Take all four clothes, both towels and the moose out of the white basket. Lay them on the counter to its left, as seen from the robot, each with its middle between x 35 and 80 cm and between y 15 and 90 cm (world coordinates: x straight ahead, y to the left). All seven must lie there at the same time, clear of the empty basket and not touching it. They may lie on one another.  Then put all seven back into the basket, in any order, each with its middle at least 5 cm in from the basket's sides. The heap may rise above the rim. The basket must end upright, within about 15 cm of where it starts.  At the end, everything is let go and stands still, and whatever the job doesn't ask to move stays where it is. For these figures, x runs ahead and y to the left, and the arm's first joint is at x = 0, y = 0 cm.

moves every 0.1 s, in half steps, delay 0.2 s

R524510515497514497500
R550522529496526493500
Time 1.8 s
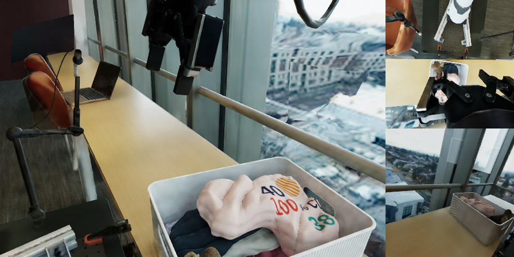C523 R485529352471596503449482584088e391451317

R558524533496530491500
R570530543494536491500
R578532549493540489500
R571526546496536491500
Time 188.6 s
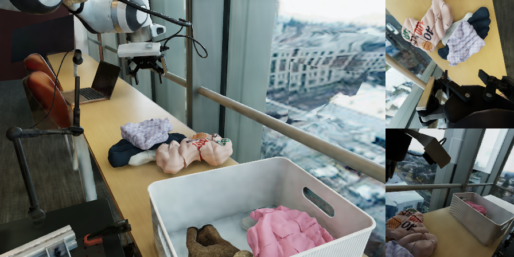C523 R454569511507597524400506505086e417488381

hold
hold
hold
hold
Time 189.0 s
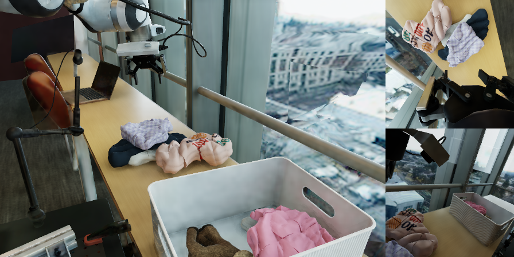C523 R453569511507597522400506506086e416489382

hold
hold
hold
hold
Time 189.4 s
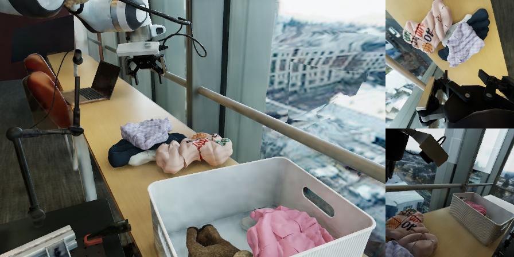C523 R453569511508597522400506506086e416490383

R497530495496494501500
R494558491492488502500
R493586487490482500500
R491602488488476501500
R491604490488474501500
R492600492488474501500
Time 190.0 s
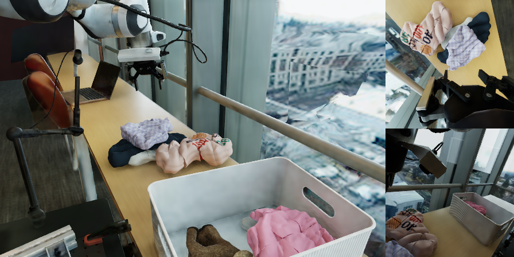C523 R453576510507598518400506502086e417492384

R493594498490476502500
R495592503492478502500
R497586505492480502500
R498588509496486501500
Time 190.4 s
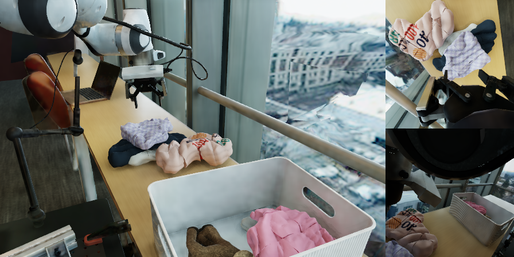C523 R452592507505599511400506492086e418499387

R501592512499490502500
R501572514500494502500
R504558517504494501500
R507546521506494499500
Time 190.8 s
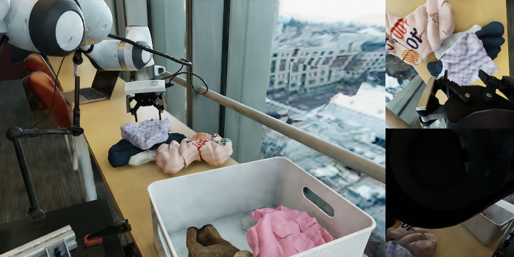C523 R451606506503600507401504487086e419506390

R507536521506494499500
R505532519506496499500
R505528519506496499500
R505524519506496499500
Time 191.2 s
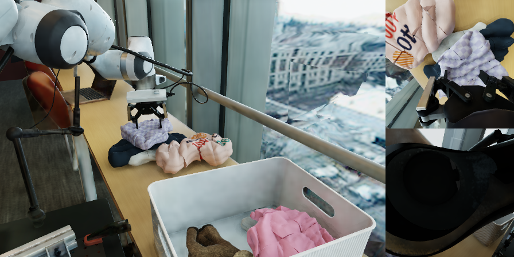C523 R451613506503600506401503486086e419512391

R506516517506496499460
R506510515506496499460
R505506513506496499460
R503502514506496499460
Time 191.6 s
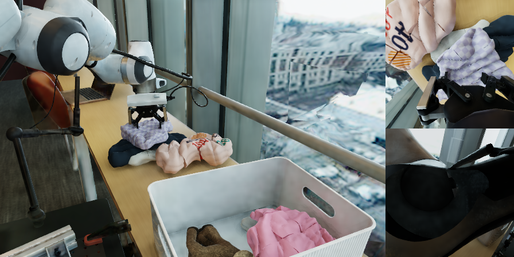C523 R451616507503600506401504486078e419515392

R503502514506496499460
R503502512506496499460
R500504510504496501460
R501504506504496501460
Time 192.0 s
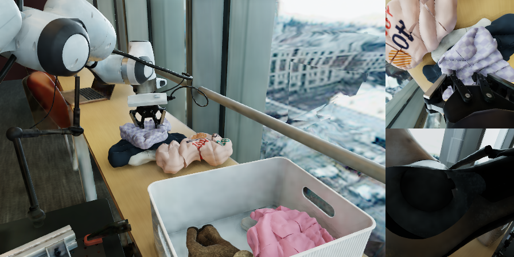C523 R452616508503600507401504486043e419515392

R500504502502498501460
R500502500502500501460
hold
hold
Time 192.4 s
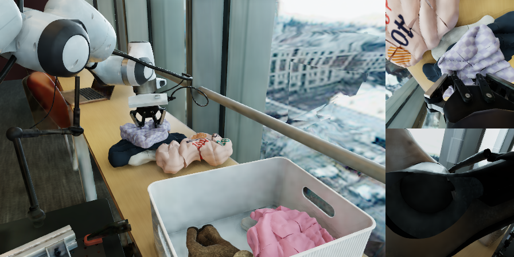C523 R452616509504600509401505484041e419516393

R499500496
R499500496
R498450492
R495402487
R495354481
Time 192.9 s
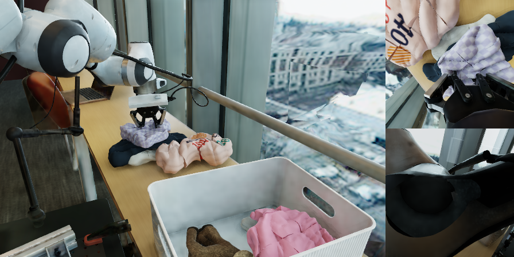C523 R452617509504599510401505484041e419515392

R492322469499500502490
R487358464
R492360449493498504490
R499364436489498505490
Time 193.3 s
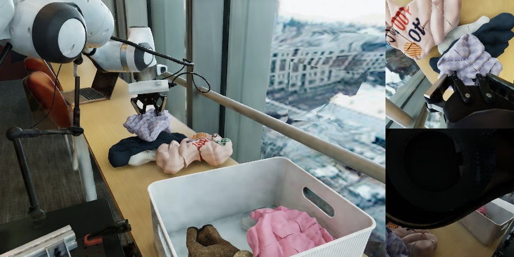C523 R454601511505599513401507485041e419507390

R511356425487498505490
R521342417485500506490
R521346417487500505490
R517356420487498507490
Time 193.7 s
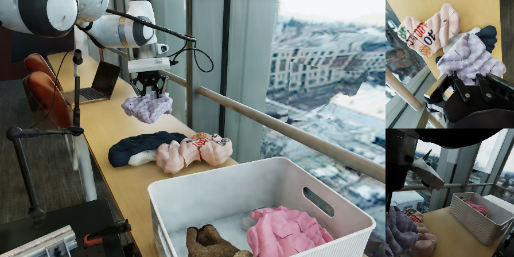C523 R456582505505599511401506485041e419496385

R504400439489498507490
R492442457491498506490
R484474475495498503490
R479490482495498503490
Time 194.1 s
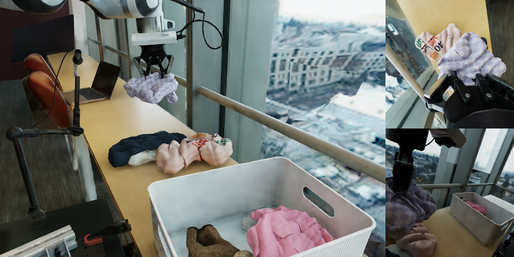C523 R462563497503600507401504485041e419488380

R480492484
R485486487
R487484489
R493484489
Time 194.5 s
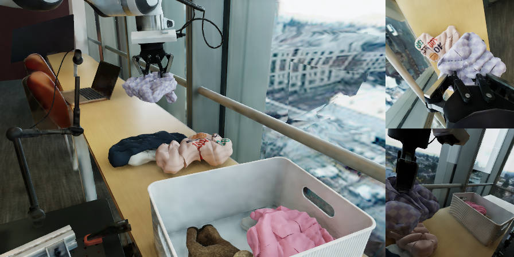C523 R461563495503600506401503484041e419487379

R496488493
R501494494
hold
R502504500
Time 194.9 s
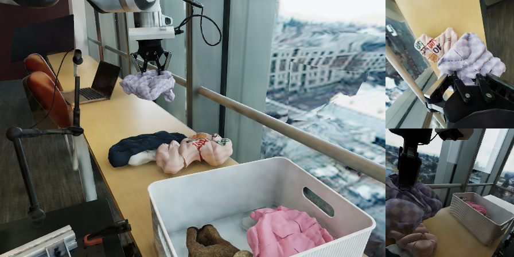C523 R459561494502600504401503484041e419486378

R500506502
R499504502
R499502504
R499500504
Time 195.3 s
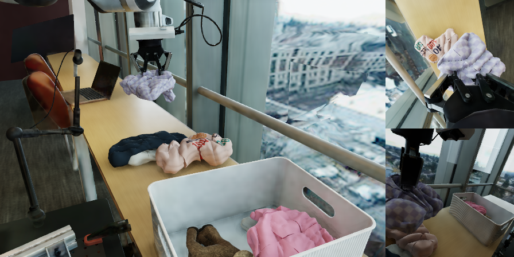C523 R460561493502600504401502484041e419485378

R501500504
R501500504
R501500504
R501500504
R513500476502504500490
R525502449500506500490
R534502422500510500490
R538502404500510500490
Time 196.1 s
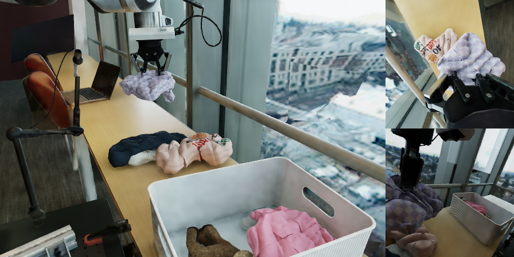C523 R460562493501600504401502485041e419484377

R536500394500510500490
R531500392500510498490
R527500391500510498490
R527500392500510498490
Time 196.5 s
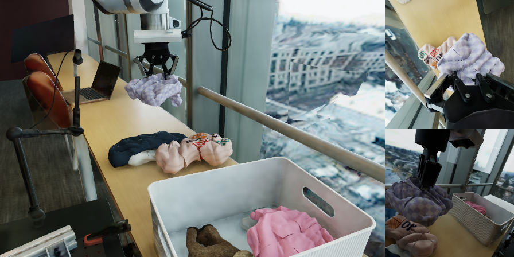C523 R466562483501600504401501489041e420478371

R527500392500508498490
R530500394500508498490
R530500396501508498490
R531498400501510498490
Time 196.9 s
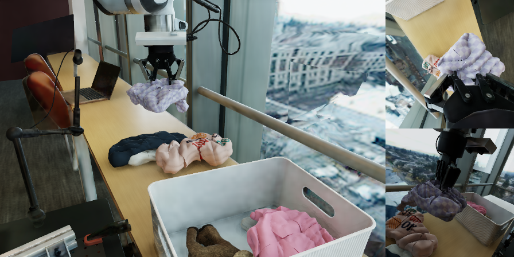C523 R471563467500600502400500495041e419470361

R531498400501510498490
R532496402501508498490
R532496404501508498490
R532496404501508498490
